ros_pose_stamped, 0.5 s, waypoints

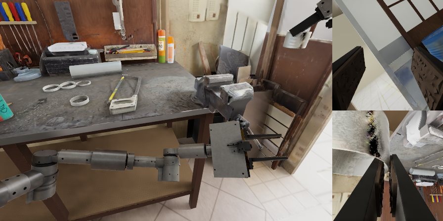R 654 -431 293, 56 43 -70, -62 79 -1, 4. L 368 -286 52, -26 -90 34, -81 2 -59, 46. Base. Head 0 32. Camera 76 -2 342, 85 0 -53, 0 -100 0
right_pose: {position: {x: 0.6540, y: -0.4312, z: 0.2931}, orientation: {x: -0.303, y: 0.871, z: 0.121, w: 0.366}}
right_gripper: {position: 0.0044}
left_pose: {position: {x: 0.3678, y: -0.2860, z: 0.0521}, orientation: {x: 0.172, y: -0.549, z: 0.680, w: 0.455}}
left_gripper: {position: 0.0461}
base: {forward: 0.0000, left: 0.0000, turn_left: 0.000}
head: {pan: 0.000, tilt: 0.550}

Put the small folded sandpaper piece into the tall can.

right_pose: {position: {x: 0.6541, y: -0.4313, z: 0.2933}, orientation: {x: -0.302, y: 0.871, z: 0.122, w: 0.367}}
right_gripper: {position: 0.0000}
left_pose: {position: {x: 0.3225, y: -0.1862, z: 0.0250}, orientation: {x: -0.123, y: -0.795, z: 0.473, w: 0.358}}
left_gripper: {position: 0.0463}
head: {pan: 0.000, tilt: 0.548}
